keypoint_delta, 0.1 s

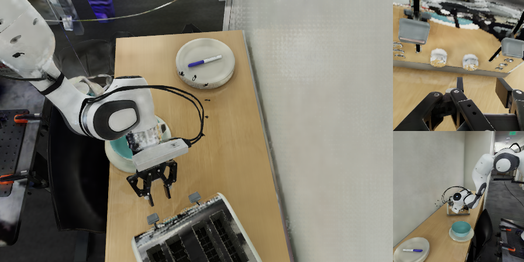R -106 821 206, 18 73 -66, -86 -21 -46, 48. Camera 926, 0 89 45, 100 0 0

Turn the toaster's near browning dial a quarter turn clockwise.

R498500501504501502497499497
